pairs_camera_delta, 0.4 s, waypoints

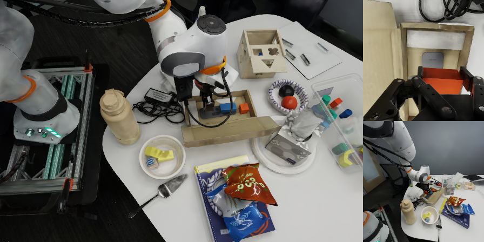R 83 -69 841, 4 45 89, -16 -88 45, 60. Camera 804, 0 -45 -89

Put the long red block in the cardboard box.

position x=+10 y=+21 z=+32 rotation rx=-0.2 ry=-0.5 rz=-1.3 grip=-39
